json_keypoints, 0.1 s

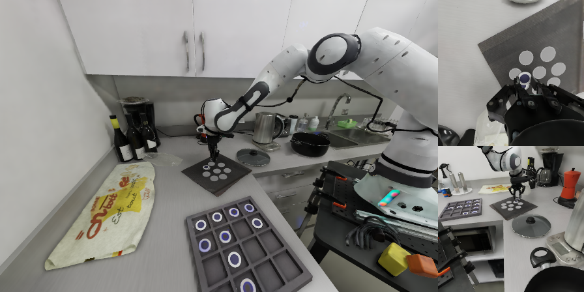R 708 99 58, 1 -2 -100, -83 55 -2, 35. Camera 299 654 498, 49 -74 -46, -83 -56 2
{"arm": {"points": [707.5, 101.2, 177.7, 731.2, 83.6, 58.1, 685.2, 114.1, 57.3]}}

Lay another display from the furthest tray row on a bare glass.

{"arm": {"points": [726.8, 90.6, 163.7, 735.7, 85.7, 43.7, 718.5, 95.8, 43.6]}}
